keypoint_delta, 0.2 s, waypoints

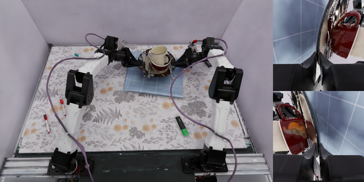R 229 746 632, -84 46 29, 46 89 -9, 5. L 17 747 634, 83 48 27, 48 -87 7, 5. Camera 831, 1 86 52, 100 -1 0

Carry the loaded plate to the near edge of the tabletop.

R498499498504508498500499499 L499502499499503497504494498
